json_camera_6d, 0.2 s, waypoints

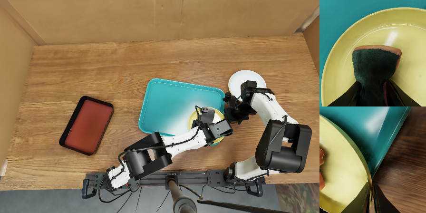R 315 68 865, -22 42 88, 96 -8 28, 3. L 200 86 872, 12 -18 98, 97 21 -8, 30. Camera 891, -4 -33 -94
{"right": {"position": [0.315, 0.068, 0.865], "rotation": [-0.191, -0.904, 0.384, 0.956, -0.083, 0.280], "gripper": 0.003}, "left": {"position": [0.200, 0.086, 0.872], "rotation": [0.187, -0.961, -0.202, 0.975, 0.208, -0.084], "gripper": 0.030}}

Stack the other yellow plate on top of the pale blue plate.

{"right": {"position": [0.315, 0.067, 0.865], "rotation": [-0.189, -0.906, 0.377, 0.956, -0.083, 0.281], "gripper": 0.000}, "left": {"position": [0.199, 0.077, 0.882], "rotation": [0.195, -0.966, -0.169, 0.973, 0.212, -0.094], "gripper": 0.027}}
